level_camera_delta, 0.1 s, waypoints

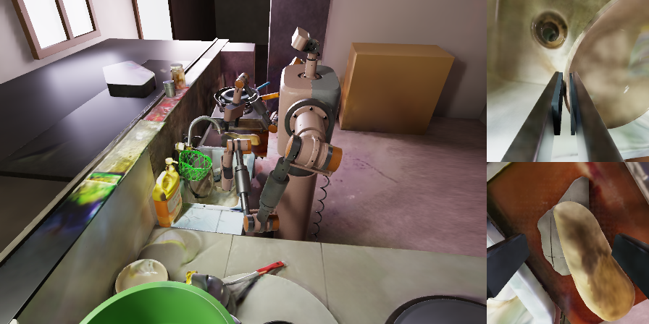R -71 827 1586, -18 97 15, 65 0 76, 77. L -90 909 1110, -12 96 25, -15 -26 95, 5. Camera 1059, 0 56 83, 100 0 0

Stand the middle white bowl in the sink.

R500501500500501500501 L502543502496485501495
